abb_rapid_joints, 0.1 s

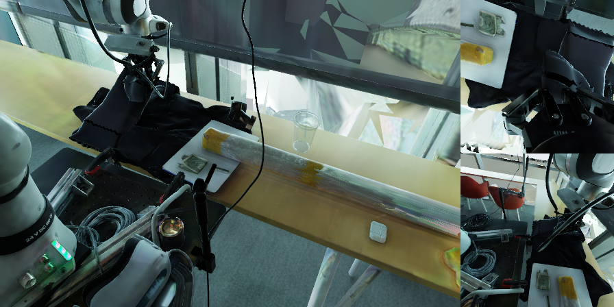R joints -3 18 16 -122 -6 138 1, 550 130 200, -4 0 -100, -28 96 1, 24. Camera -152 -544 745, 66 34 -67, 47 -89 0
MoveAbsJ [-2.8,18.2,16.2,-121.8,-5.9,137.7,1.1], vmax, fine, tool0;
g_MoveTo 24.2;

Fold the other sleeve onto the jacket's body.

MoveAbsJ [-2.7,18.3,16.3,-121.7,-6.0,137.9,1.2], vmax, fine, tool0;
g_MoveTo 0.0;
